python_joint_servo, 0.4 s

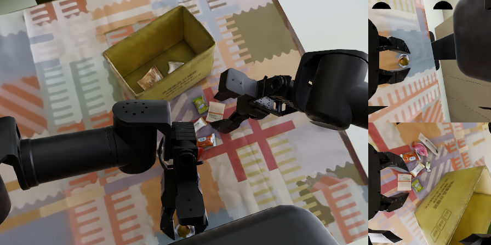R joints -11 -62 33 -130 -41 58 18, 367 -165 14, 25 44 -87, 87 -49 0, 70. L joints -73 18 -109 -103 10 -19 -84, 109 15 53, -60 15 -79, 24 97 0, 46. Camera 151 2 793, 27 -9 -96, -33 -94 0
right.servo_j([-0.198, -1.084, 0.568, -2.272, -0.714, 1.012, 0.315])
right.gripper.move(0.070)
left.servo_j([-1.280, 0.320, -1.896, -1.790, 0.181, -0.331, -1.472])
left.gripper.move(0.046)

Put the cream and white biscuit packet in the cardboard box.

right.servo_j([-0.201, -1.077, 0.578, -2.261, -0.703, 1.006, 0.320])
left.gripper.move(0.043)
